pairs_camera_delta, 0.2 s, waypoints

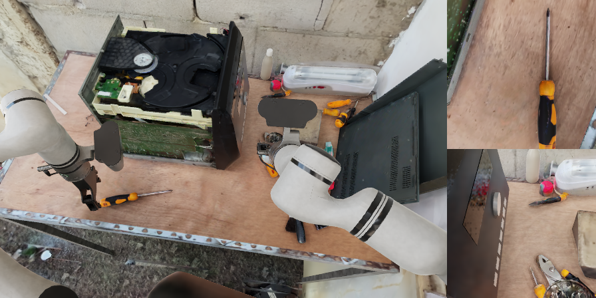R 123 -6 673, 5 -13 99, 100 5 -4, 44. L -319 108 695, -10 48 87, 21 87 -45, 62. Camera 774, 0 -46 -89

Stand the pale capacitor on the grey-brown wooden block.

R: position x=+42 y=-38 z=+12 rotation rx=+0.2 ry=-0.1 rz=+1.8 grip=-44 | L: position x=+0 y=+0 z=+0 grip=+1
